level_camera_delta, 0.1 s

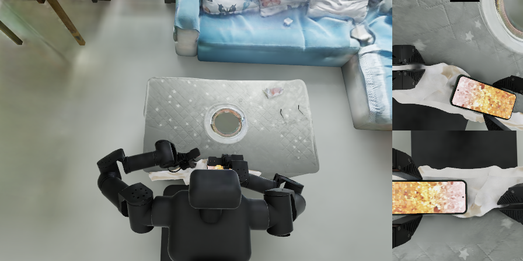R 175 1296 198, -7 100 0, 1 0 100, 67. L -9 1308 216, 32 94 11, 35 -1 -94, 9. Camera 1335, 0 95 31, 100 -1 0

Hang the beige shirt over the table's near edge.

R498500493500500500459 L500498499501499500491
